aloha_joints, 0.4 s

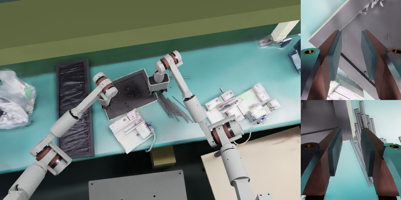R joints 151 -90 -119 -58 28 114 20, 564 -154 50, 0 1 -100, 11 -99 0, 22. L joints -130 -101 143 -74 -27 107 -122, 539 69 47, -1 0 -100, 91 -41 -1, 22. Camera 136 -65 1342, 30 -4 -95, -11 -99 1
[-2.275, -1.770, 2.489, -1.291, -0.466, 1.870, -2.135, 0.28, 2.639, -1.567, -2.069, -1.021, 0.485, 1.981, 0.354, 0.28]

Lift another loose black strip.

[-2.324, -1.869, 2.520, -1.089, -0.462, 1.764, -2.209, 0.31, 2.597, -1.391, -2.035, -1.094, 0.536, 1.991, -0.025, 0.30]
